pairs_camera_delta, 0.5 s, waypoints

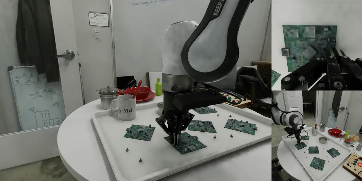R 120 156 503, 2 97 26, -93 11 -36, 3. Camera 305, -2 -97 -25

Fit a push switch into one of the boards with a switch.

position x=-2 y=-33 z=-15 rotation rx=-0.1 ry=+3.5 rz=+0.8 grip=+14
